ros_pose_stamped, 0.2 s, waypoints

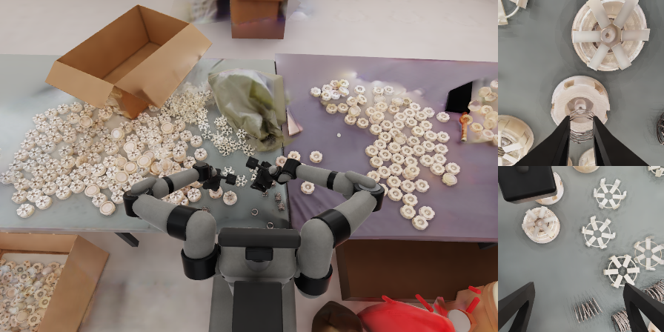R 411 4 142, 19 54 -82, 94 -34 0, 76. L 411 191 54, -2 -9 -100, -100 9 1, 19. Camera -188 19 1233, 52 1 -85, 3 -100 0
right_pose: {position: {x: 0.4115, y: 0.0039, z: 0.1418}, orientation: {x: -0.782, y: -0.546, z: -0.245, w: 0.173}}
right_gripper: {position: 0.0763}
left_pose: {position: {x: 0.4106, y: 0.1913, z: 0.0540}, orientation: {x: 0.673, y: -0.739, z: 0.029, w: 0.037}}
left_gripper: {position: 0.0191}

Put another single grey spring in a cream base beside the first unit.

right_pose: {position: {x: 0.4083, y: 0.0046, z: 0.1417}, orientation: {x: -0.781, y: -0.549, z: -0.243, w: 0.172}}
right_gripper: {position: 0.0768}
left_pose: {position: {x: 0.4128, y: 0.1912, z: 0.0551}, orientation: {x: 0.673, y: -0.738, z: 0.032, w: 0.033}}
left_gripper: {position: 0.0123}
